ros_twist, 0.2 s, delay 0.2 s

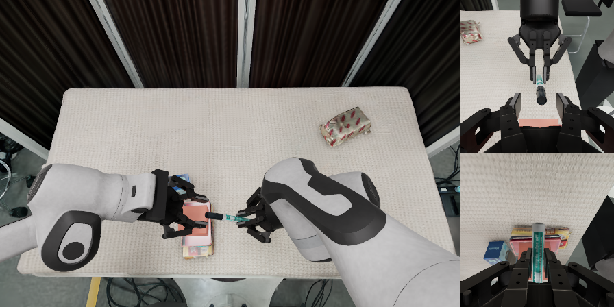R 317 -37 123, -3 64 -76, -100 -4 1, 15. L 318 64 190, 2 -77 -64, -100 -4 2, 46. Camera 178 -8 872, 39 1 -92, 3 -100 0

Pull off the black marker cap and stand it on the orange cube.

right_twist: {linear: {x: 0.001, y: -0.002, z: 0.000}, angular: {x: 0.00, y: 0.00, z: 0.00}}
right_gripper: {position: 0.000}
left_twist: {linear: {x: -0.004, y: -0.027, z: -0.023}, angular: {x: 0.00, y: 0.00, z: 0.00}}
left_gripper: {position: 0.046}
